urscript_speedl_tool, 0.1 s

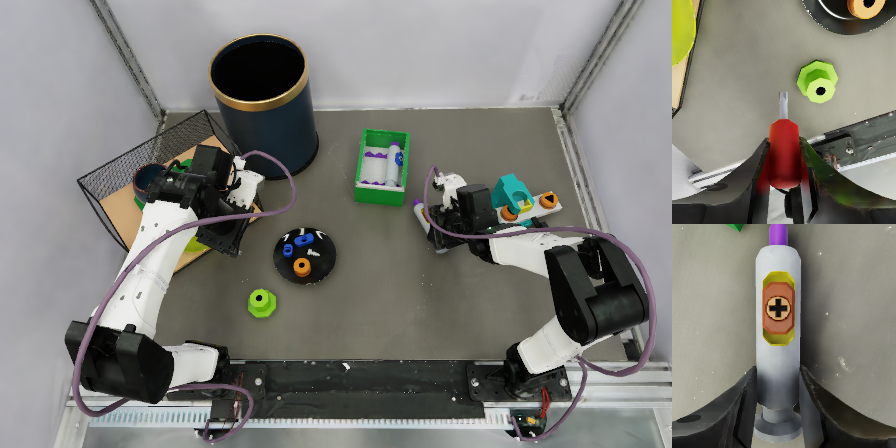R 209 939 492, -34 72 60, 92 13 36, 32. L -231 777 381, 11 96 25, 91 1 -42, 22. Camera 965, -3 87 48, 100 3 0

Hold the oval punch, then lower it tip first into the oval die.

speedl(in_tool([0.001, 0.007, -0.001, 0.14, 0.02, 0.17]), a=5) # right
rq_move(255) # right
speedl(in_tool([0.000, 0.000, 0.000, 0.00, 0.00, 0.00]), a=5) # left
rq_move(255) # left
